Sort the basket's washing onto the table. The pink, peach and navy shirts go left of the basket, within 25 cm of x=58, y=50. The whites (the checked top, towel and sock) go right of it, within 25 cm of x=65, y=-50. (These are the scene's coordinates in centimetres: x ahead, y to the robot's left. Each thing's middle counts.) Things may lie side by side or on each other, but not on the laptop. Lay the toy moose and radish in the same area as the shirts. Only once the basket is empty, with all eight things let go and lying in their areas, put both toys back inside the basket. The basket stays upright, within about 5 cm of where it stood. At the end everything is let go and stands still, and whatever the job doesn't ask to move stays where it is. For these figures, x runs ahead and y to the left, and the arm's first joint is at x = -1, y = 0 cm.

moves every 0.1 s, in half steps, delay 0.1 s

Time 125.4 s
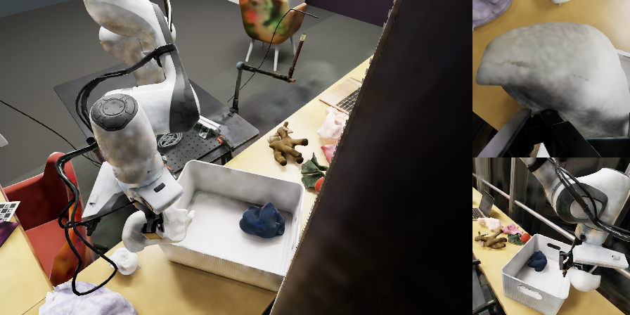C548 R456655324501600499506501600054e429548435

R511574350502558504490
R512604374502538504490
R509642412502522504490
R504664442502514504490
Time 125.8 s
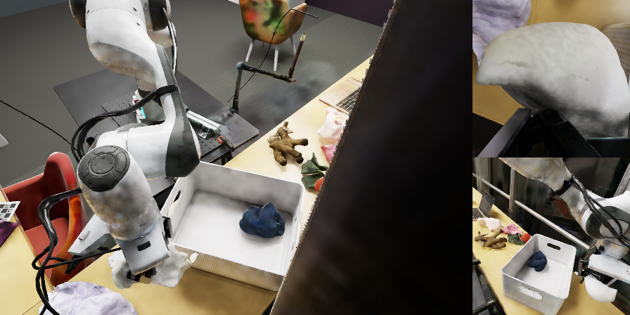C548 R458667307501600500527500596054e433566421

R501670464500510502490
R501668470496508502490
R501642474496508502490
R501618476496508500490
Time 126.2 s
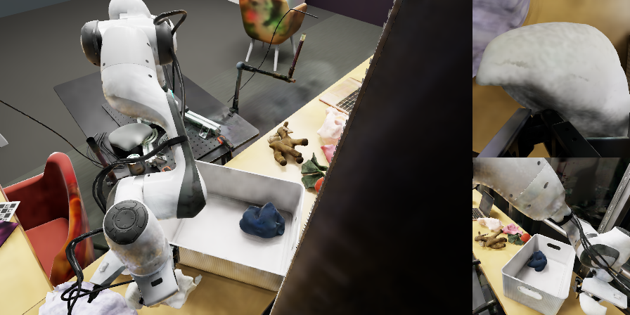C548 R458694306500600502529498596054e435583414

R501578476496506500490
R501550476494506500490
R503522478494506500490
R503508480496506500490
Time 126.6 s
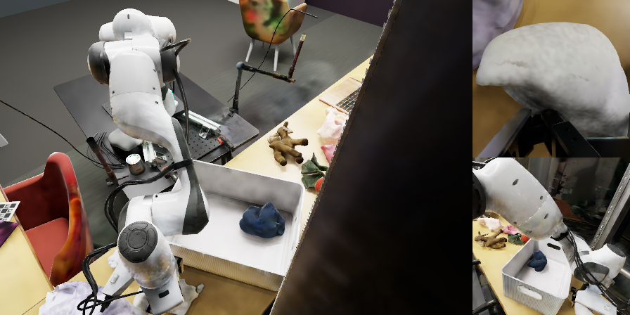C548 R458705305499600502529499596054e435591412

R502504484496506500490
R500504488496506500490
R500504490498506500490
R500504490498506500490
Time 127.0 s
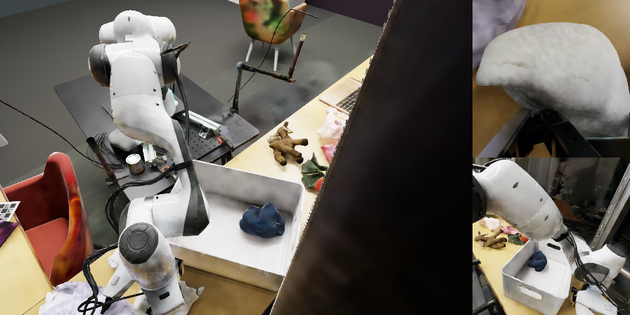C548 R458705304499600501529499596054e435592411

R500504490498506500490
R498504492498506500490
R498502492
R498502494
R498502496
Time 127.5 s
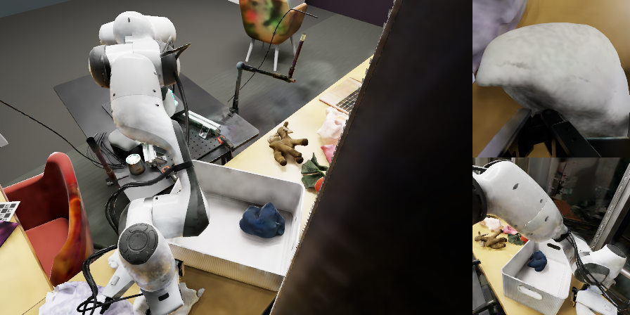C548 R458705303500600500532500595054e435593411

hold
hold
hold
hold
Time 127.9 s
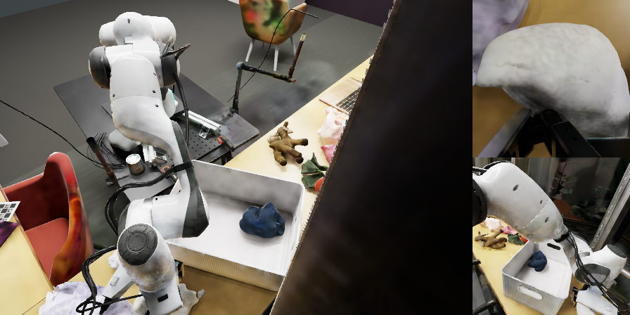C548 R458705302500600500532500595054e435593411

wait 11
R498500502500500500535
R498500502500500500535
R498498502500500500535
R500492500500500500526
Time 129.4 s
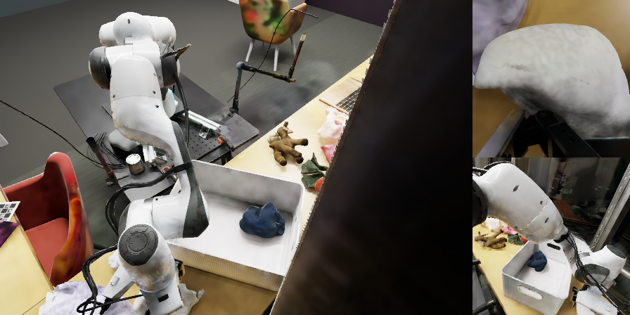C548 R458706303500600501532500595072e435594411

R500480498498500500516
R502470496498500500507
R502442496
R502416498
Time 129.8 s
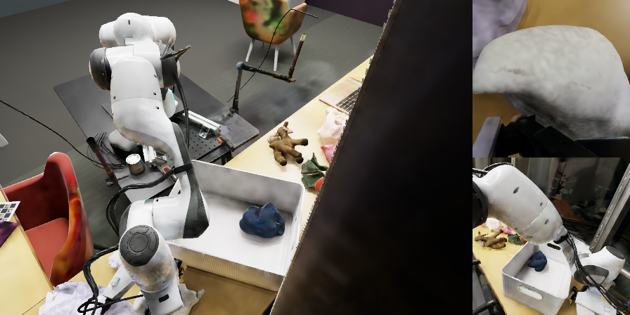C548 R458706303499600500532500595089e435593411

R502370500
R500334506
R497312518
R495304528506502500500
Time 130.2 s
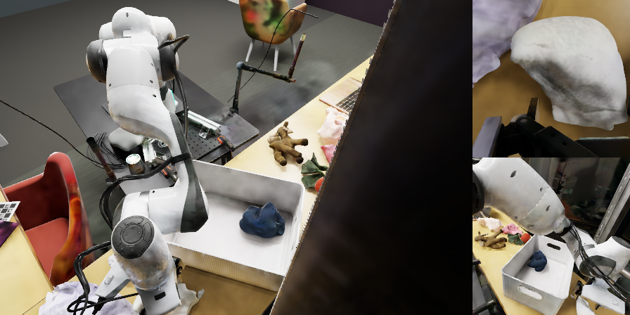C548 R459690299500600497531503595089e435586413

R495318548508500500500
R496336566508500500500
R501372602510498500500
R510398634512496500500
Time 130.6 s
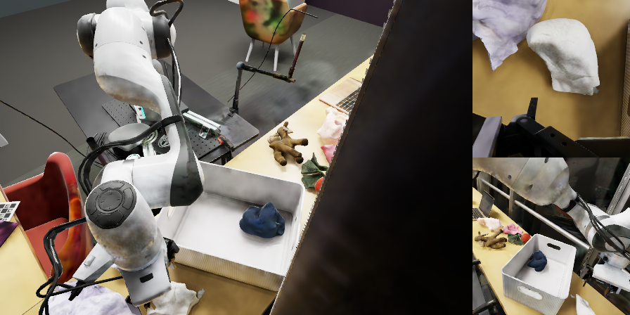C548 R459669301501600498531502595089e434574417

R527430673514492498500
R538448697516490496500
R556462704516488494500
R568466704516486494500
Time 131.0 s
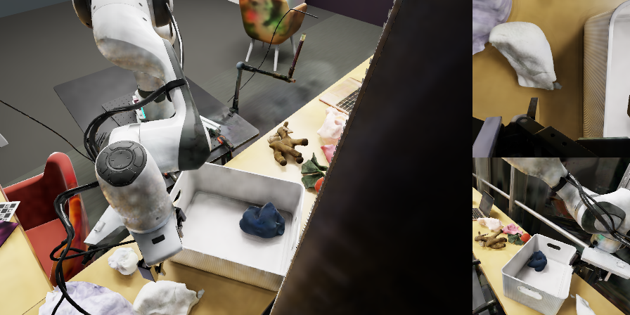C548 R466661321502600505527494596089e434558427

R588470687516486492500
R607472667514486490500
R628474636514488488500
R643476612514490488500
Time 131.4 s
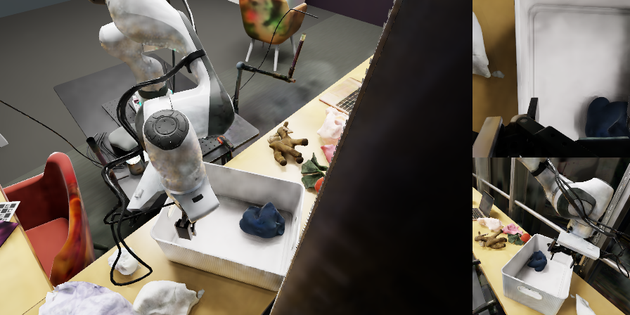C548 R482660343503599513517487598089e437549436

R654478581514492488500
R660480559516494488500
R655492531514496490500
R650508509514498492500
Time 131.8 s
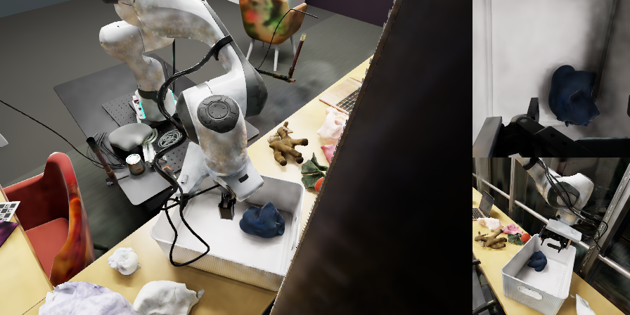C548 R505658354507598518511482598089e442550437

R616528496512500494500
R590538491510500496500
R556532492508502496500
R534520497506502498500
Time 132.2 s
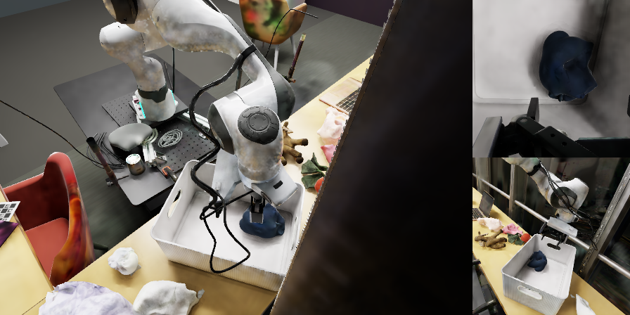C548 R518665353507598520509479597089e448558433

R522500501506502498500
R516486504506502496500
R514478506504502496500
R512478510506502498500
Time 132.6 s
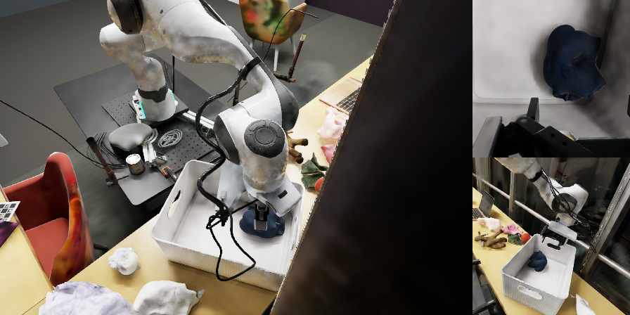C548 R520668352507598520510479597089e450562431

R512478512506502498500
R512480512506502498500
R510484510
R506490506
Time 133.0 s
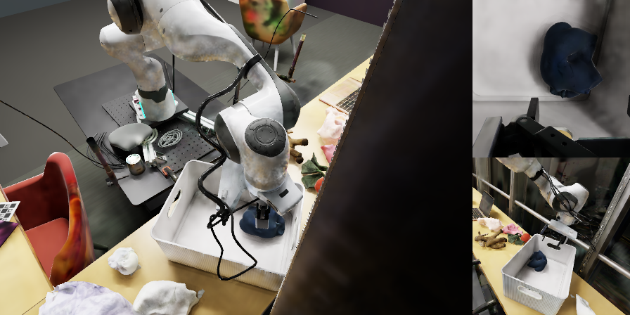C548 R521666353509597522510477597089e450562431

R500494504
R496498502
R496500500
hold
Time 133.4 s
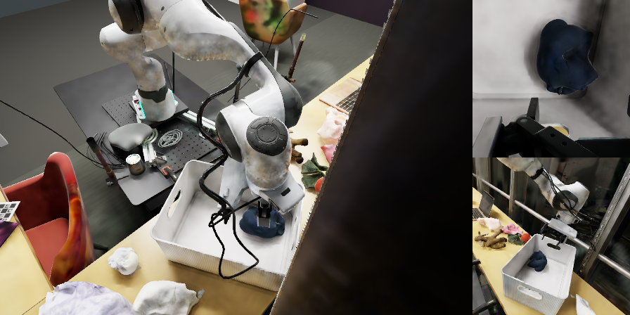C548 R521665353508597523510476597089e451562432

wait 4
R498504504
R496508506
R494532514500504500500
R491554520500508500500
R497584524498512500500
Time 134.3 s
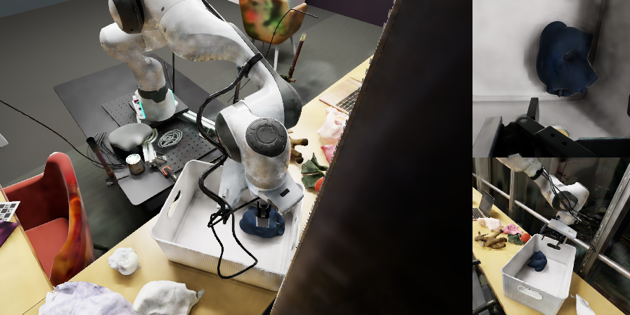C548 R521667354508597523511476596089e451562432

R501604524498514498500
R509618526496512498500
R511624524496510498500
R513618522496506500500
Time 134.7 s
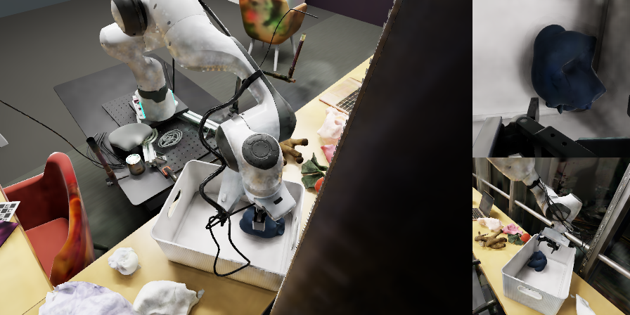C548 R521682358510597523517475595089e452565431

R513612520
R514594514
R514578510
R512560506
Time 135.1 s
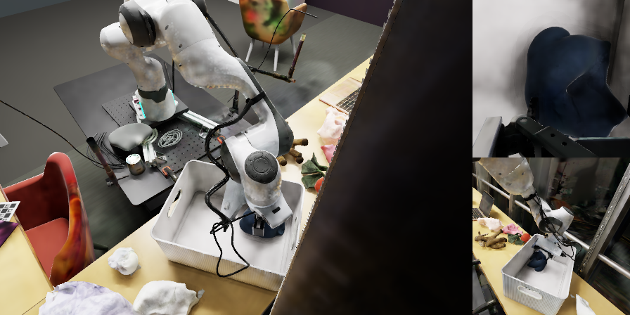C548 R522697362509597523518475595089e455570429

R512548504
R512534500
R510526498
R510518496
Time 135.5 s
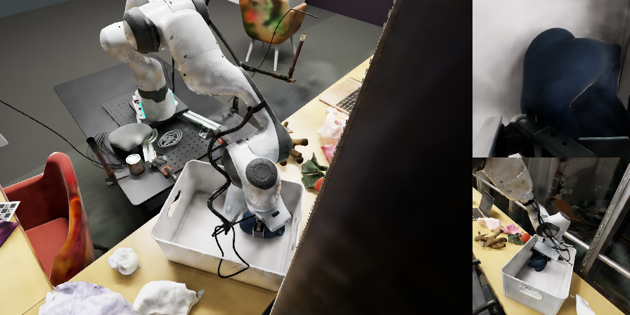C548 R522702363509597523519476595089e456573428

R510512496
R510510496
R510508496
R510508496
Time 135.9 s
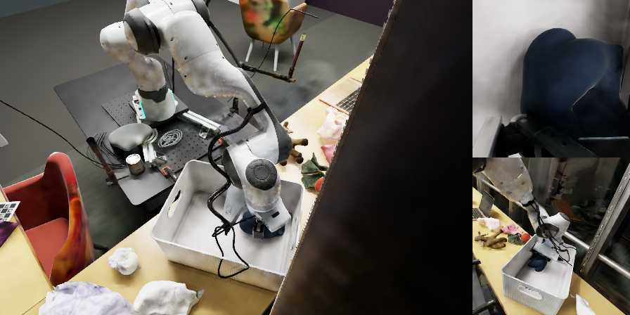C548 R522703363509597523519476595089e457573428

R508508498
R506508500
R504504500
hold
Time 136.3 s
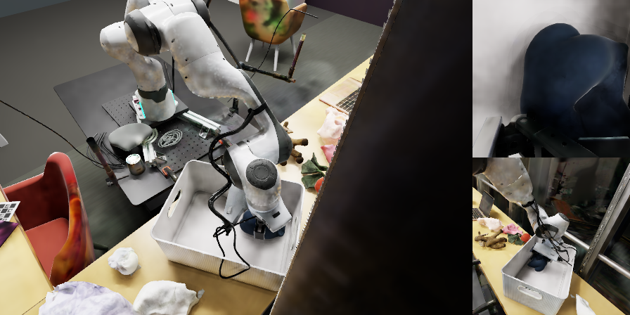C548 R524704363510597522518477596089e457574428

hold
hold
hold
R498498500500500498460
R498498500500500498460
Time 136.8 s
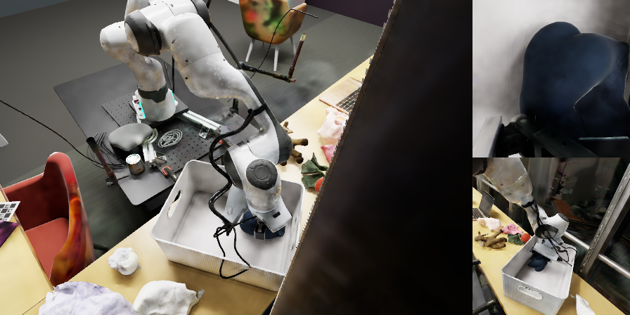C548 R524704363510597521518477596086e457574428

R498498500500500498460
R496500502502500500460
R496500504502500500460
R496500504502500500460
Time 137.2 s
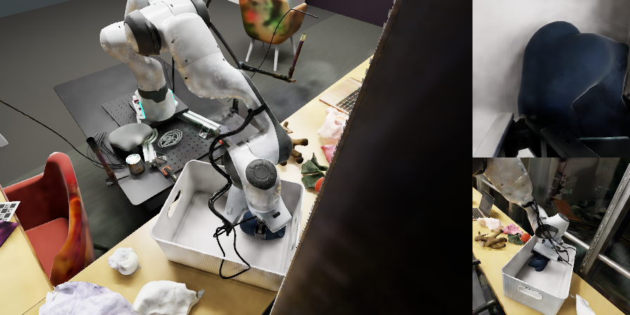C548 R524704362511597521519477596076e457574428

R496500504
R496500504
R496500504
R498500504
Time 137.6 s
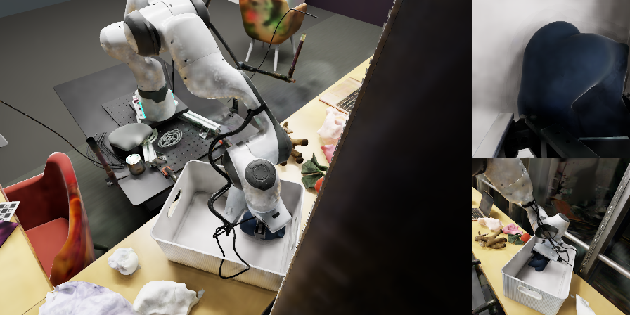C548 R524704362511597521519477595076e456573428

R498498504
R498496504
R498476504
R498456504
R498416504
R498378502
R496346502
R494330504
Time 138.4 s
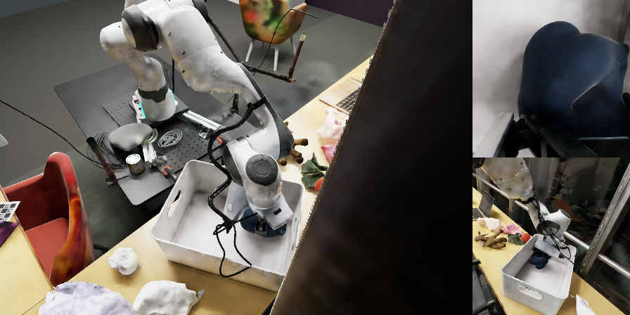C548 R525694362511597522518476595076e455569430

R492326508
R490330508
R488346508
R486362506
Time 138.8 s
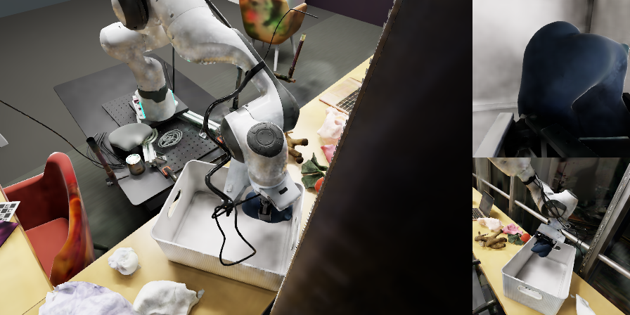C548 R525670362512597523517475595076e451559435

R486400504
R486430502498502506490
R488462500498502506490
R490480498498502506490
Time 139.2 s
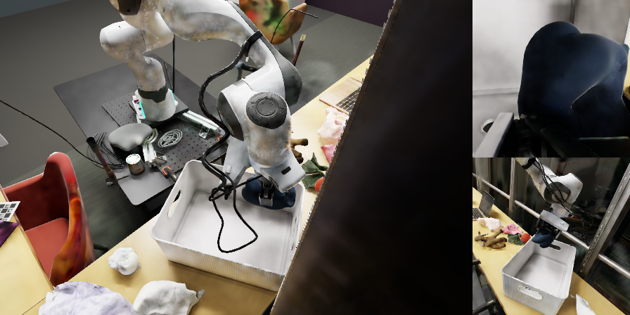C548 R525658363513596523517475595076e449553438

R490488496496502506490
R490488494496502506490
R492486494496502504490
R492486494496502504490
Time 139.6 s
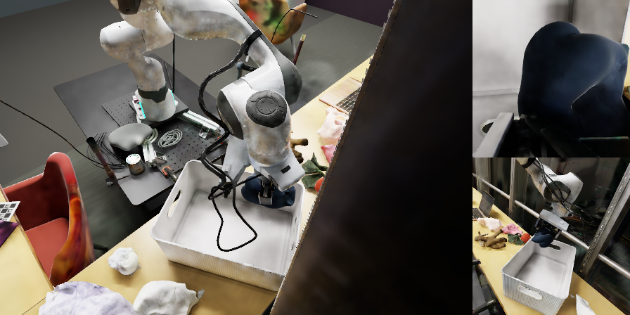C548 R525658363512596523518475595076e448553438

R492486494496500504490
R494488496
R496492498
R498496502
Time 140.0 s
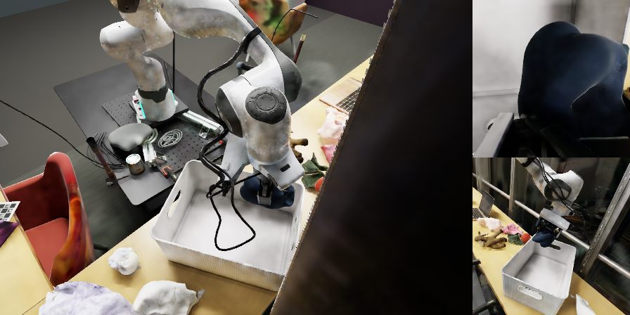C548 R524657362511597522519476595076e448552439

hold
hold
hold
hold
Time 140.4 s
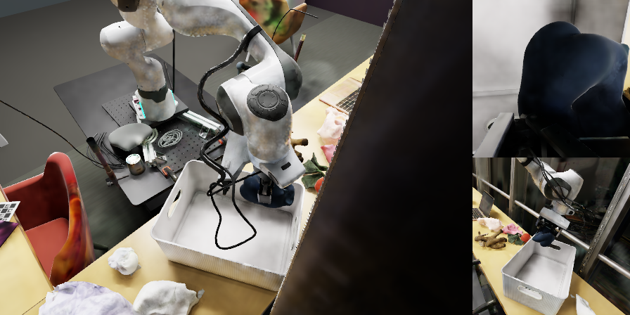C548 R524656363511597522518477595076e448552439

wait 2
R504500506
R508500510
R519500539
R528500567500498500490
R545498607498494500490
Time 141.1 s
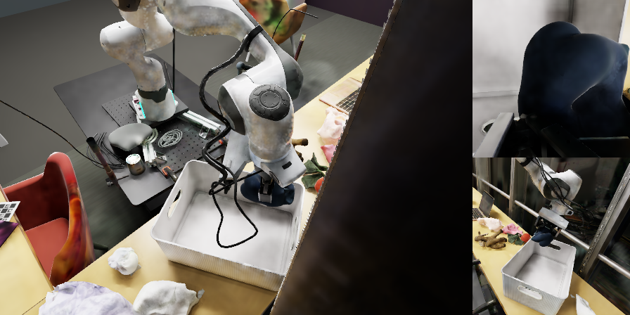C548 R525657366509597523518476595076e449551441

R560498638498492498490
R567496660496490496490
R569496672496490496490
R565498676496490496490
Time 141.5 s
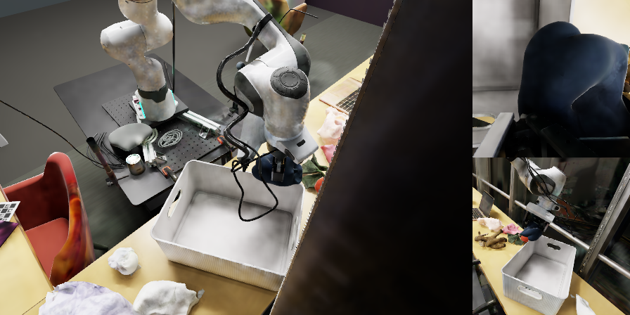C548 R535657388508597524513476596076e450546449

R563498674496490496490
R561500672496490496490
R561500668496490496490
R563500666496490496490
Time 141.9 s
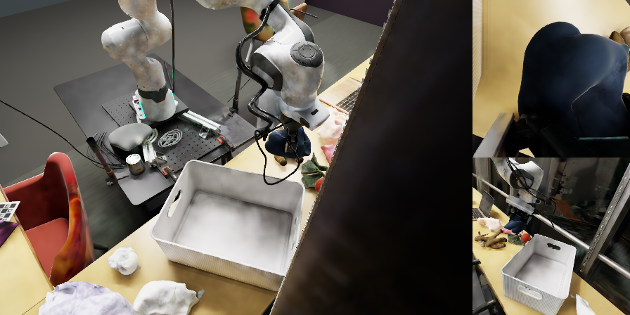C548 R545658415506597524506476597075e451541458

R565500664498490496490
R567500664498490496490
R569502662498490496490
R571502662496490496490
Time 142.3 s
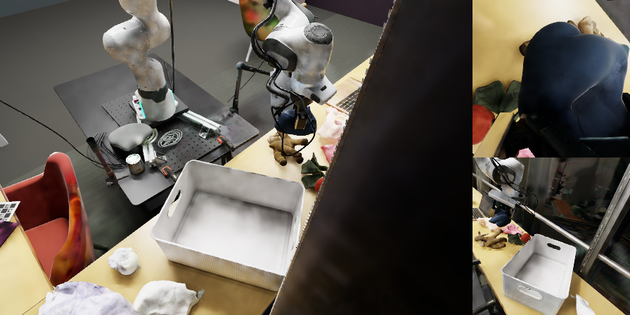C548 R555658442504597525500475597075e453540466

R573502660496490496490
R577504660498490494490
R581506661498490494490
R583510657500492496490
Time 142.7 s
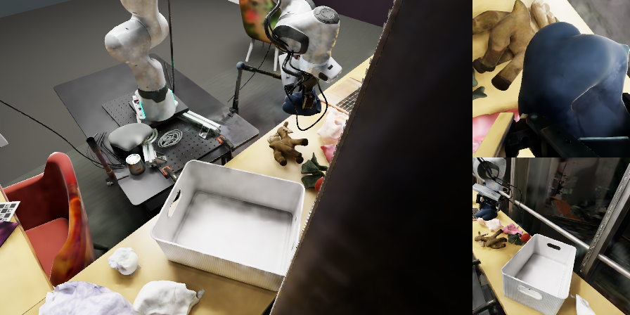C548 R563657468503597523494477597075e457540472

R589512653500492496490
R586518629502496496490
R583522607
R568550568
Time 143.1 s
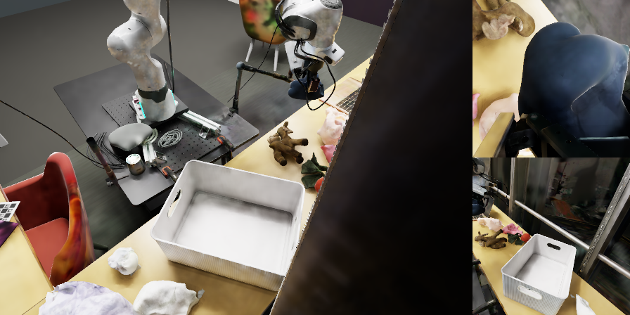C548 R570658488502597523490477597075e461542477

R555574538
R544616515
R538650503
R534672501
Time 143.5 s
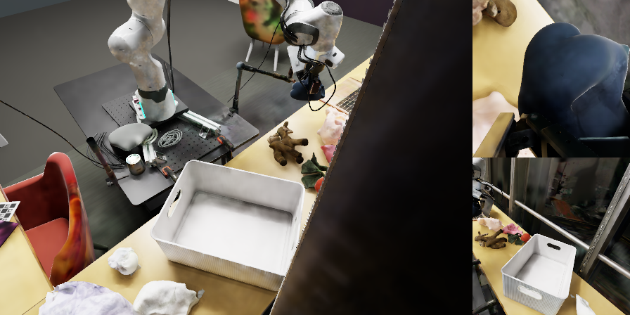C548 R574670495502597523490477597075e469549477

R532682501
R532664503
R534640503500498494490
R536600503500498494490
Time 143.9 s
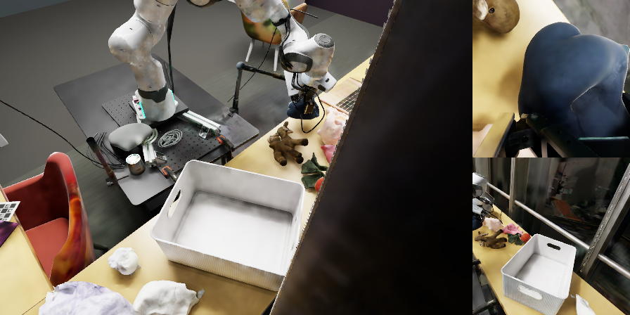C548 R573695495501597523492477597075e477559475

R536568501500498492490
R536538501502498492490
R534520499502496494490
R530512499502496494490
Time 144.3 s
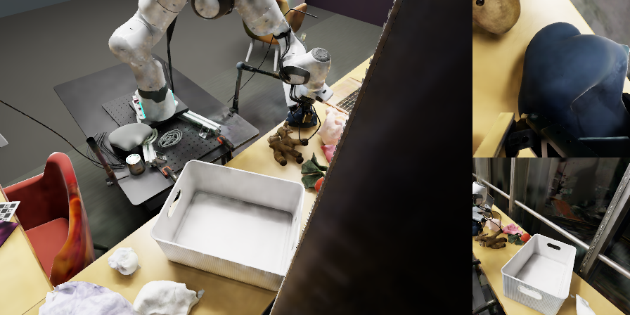C548 R574703495502597523492477597075e482565475

R528508499502496494490
R524510499502496494490
R522510499502496496490
R522510501
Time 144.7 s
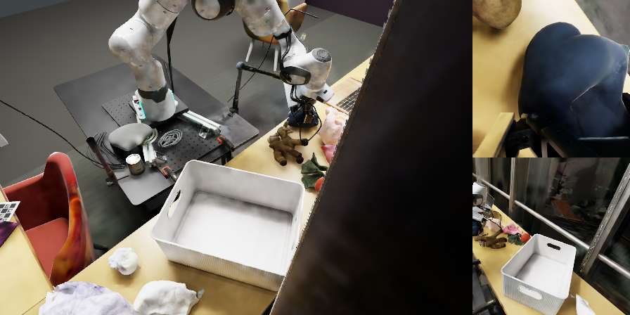C548 R575703495502597523492477597075e482566475

R520510501
R514508500
R508506502
R504502502
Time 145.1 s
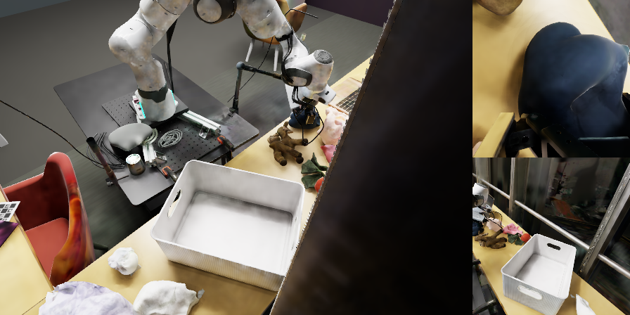C548 R577704495503597524490477597075e483567474

hold
R498498502
R498498502
R498498502
R498498502
R498498502
R498498502
R498498502
R498498502
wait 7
R496496500500502500514
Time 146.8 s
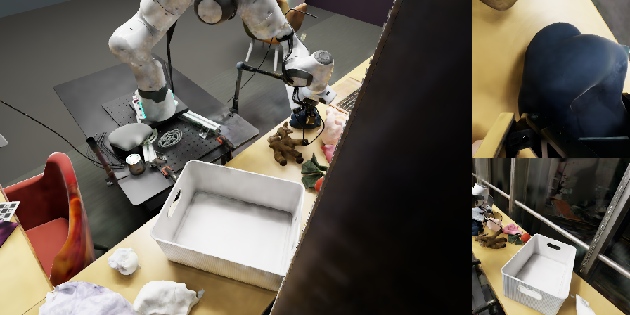C548 R578704495503597524490476597075e483568474

R496496500500500500514
R496494500500500500514
R496492500498500500507
R496486498
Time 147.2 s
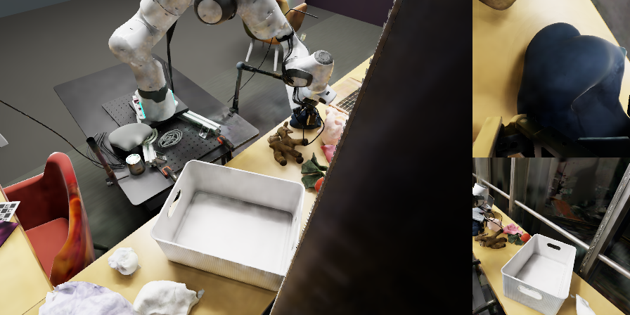C548 R578704495504597524490476597089e483568474

R496482498
R494456498
R492432500
R490394500
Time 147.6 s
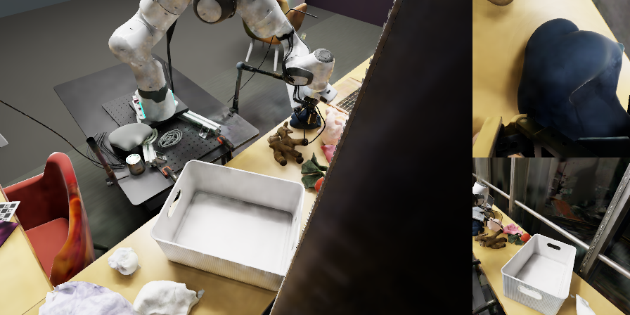C548 R580701495505597524489477597089e482565475

R484362500
R478350493500504506500
R472352487498506506500
R463382461496520512500
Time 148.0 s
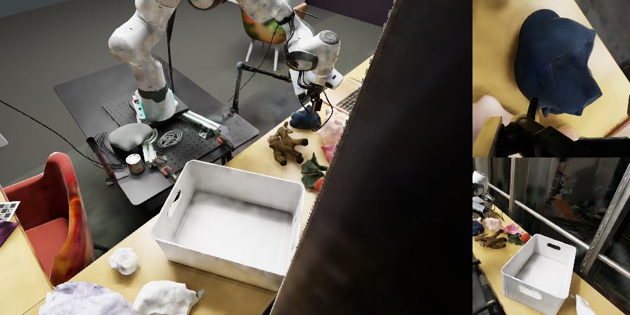C548 R581681495506597524489477597089e476557476

R456414439492534516500
R447450400487558520500
R442474372483576524500
R437488350479592523500
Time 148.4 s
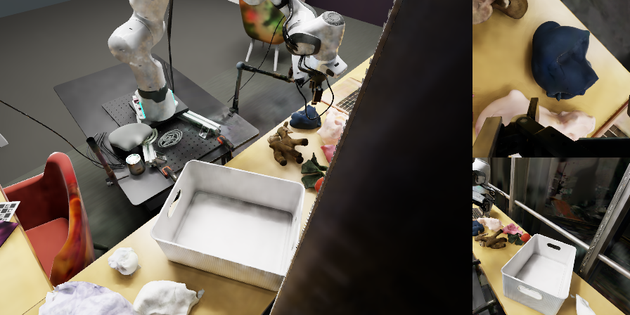C548 R577670483505598519513480597089e469549476

R435492342477600523500
R437492344475598521500
R439490348475594519500
R446490370478576515500
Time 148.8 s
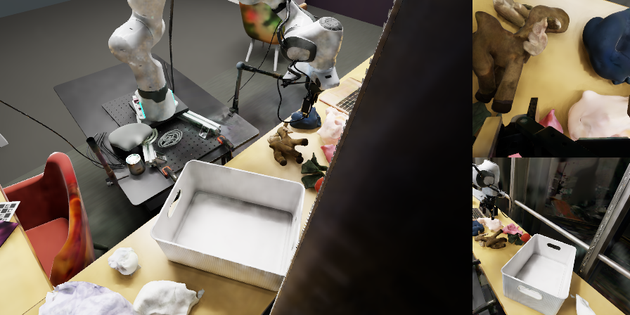C548 R569670459504600509559490580089e466546475

R451490390480560511500
R462492427486538510500
R473492455488522508500
R483492479492510506500
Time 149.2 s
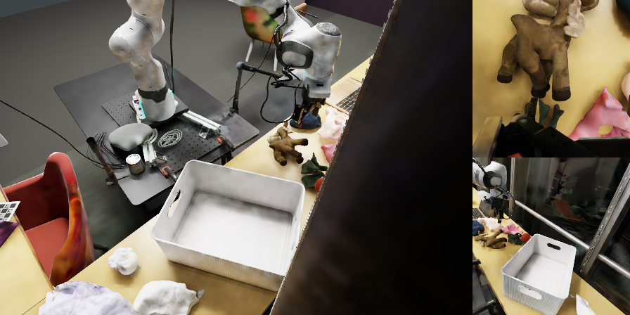C548 R565670445502600503576496564089e464545474

R486492492492506506500
R488492496492504506500
R488492496492504506500
R488492494492502506500
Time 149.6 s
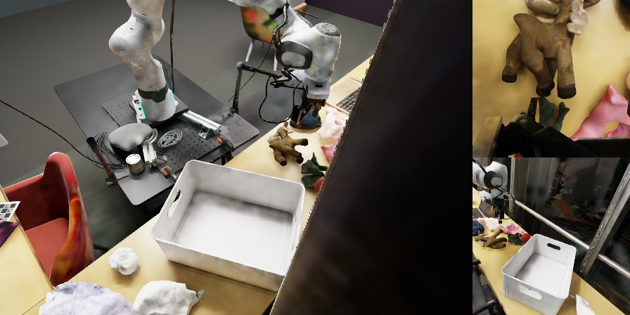C548 R565670445502600503578496563089e464545474

R488494494494502506500
R488494496494502506500
R490496498
R494496500
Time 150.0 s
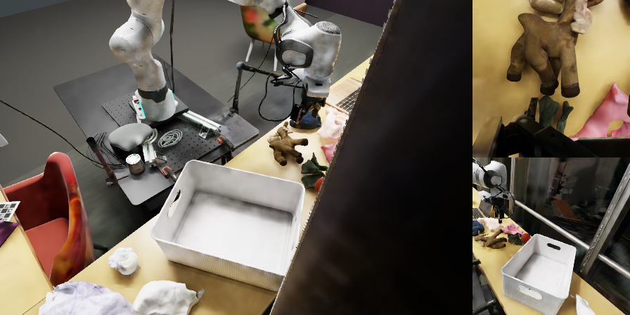C548 R563669444500600500578500562089e464545474

hold
hold
hold
hold
